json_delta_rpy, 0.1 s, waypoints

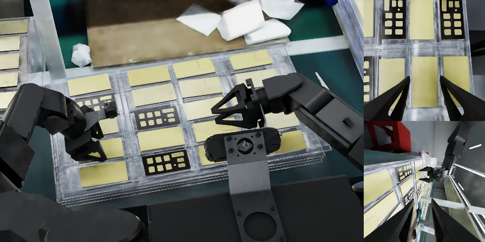R 471 -59 128, -1 97 -26, 0 26 97, 35. L 499 205 32, 1 -49 -87, -100 -3 1, 62. Camera -355 150 1170, 62 -10 -78, -16 -99 0

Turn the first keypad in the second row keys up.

{"right": {"position": {"x": -0.2, "y": 0.0, "z": -0.6}, "rotation": {"roll": 0.4, "pitch": -0.7, "yaw": -0.1}, "grip": 0.36}, "left": {"position": {"x": -0.6, "y": 8.0, "z": -2.6}, "rotation": {"roll": 2.6, "pitch": 0.1, "yaw": -0.1}}}
